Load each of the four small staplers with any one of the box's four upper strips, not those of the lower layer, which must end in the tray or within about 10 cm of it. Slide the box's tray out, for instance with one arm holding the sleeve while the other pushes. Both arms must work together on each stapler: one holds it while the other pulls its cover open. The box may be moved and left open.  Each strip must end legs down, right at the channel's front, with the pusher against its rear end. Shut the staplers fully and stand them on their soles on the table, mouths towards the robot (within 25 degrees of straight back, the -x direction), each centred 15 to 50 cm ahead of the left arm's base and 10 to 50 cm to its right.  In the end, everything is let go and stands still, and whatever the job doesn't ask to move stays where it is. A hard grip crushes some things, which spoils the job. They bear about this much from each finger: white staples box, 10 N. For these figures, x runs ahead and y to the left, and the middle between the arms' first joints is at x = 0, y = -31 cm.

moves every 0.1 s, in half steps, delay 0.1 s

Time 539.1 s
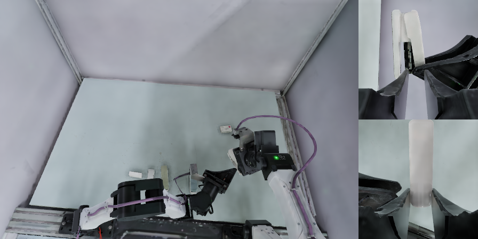C557 R565701329482588545591497541028 L556701327554495584494400498021

R498494506 L490540493499498512500
R498494504 L492540496499498512500
R498496504 L492542498499498514500
L494544498499498514500
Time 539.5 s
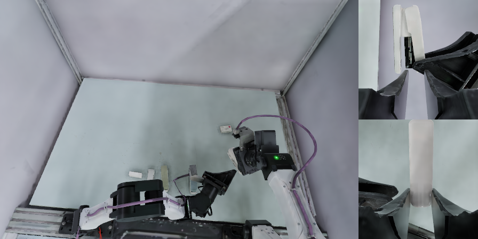C557 R565700330482587546591497541028 L555700325554494584493400498021

L494544498497500516500
L496542498499500514500
L496538498499500514500
L500530498499500510500
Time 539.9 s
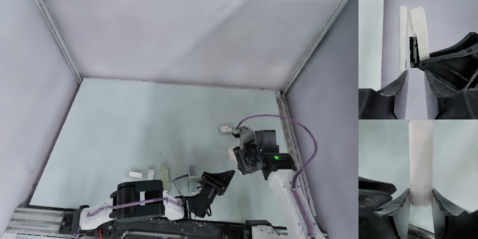C557 R565700330482587546591497541028 L554702325554496584495400498021

L500526498498500508500
L500522500498500506500
L500518500
L500514500
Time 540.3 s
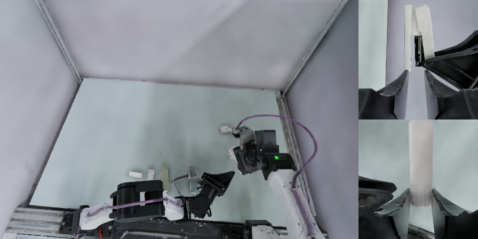C557 R565700330482587546591497541028 L554704325554498584498400499021

L500512502
L500510502
L500510502
L500506500
